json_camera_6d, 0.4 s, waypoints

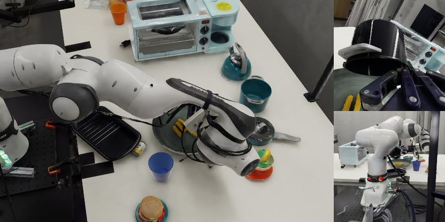R 90 -54 1225, -40 -61 68, 78 -62 -9, 5. Camera 1031, 0 -66 -75
{"arm": {"position": [0.090, -0.054, 1.225], "rotation": [-0.475, -0.495, -0.727, 0.782, -0.617, -0.091], "gripper": 0.005}}

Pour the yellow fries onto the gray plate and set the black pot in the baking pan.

{"arm": {"position": [0.098, -0.055, 1.217], "rotation": [-0.464, -0.497, -0.733, 0.796, -0.596, -0.100], "gripper": 0.000}}
